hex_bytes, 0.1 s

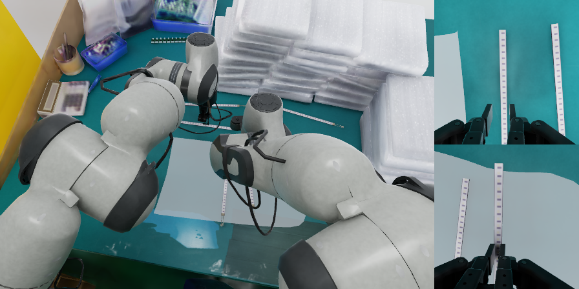R 101 895 404, 0 100 -1, 100 0 5, 10. L -37 903 606, 0 100 0, 17 0 99, 26. Camera 954, 0 87 49, 100 0 0

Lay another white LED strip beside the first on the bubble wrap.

7E67F0801800804867FEA7FC7F6804800800800B5A
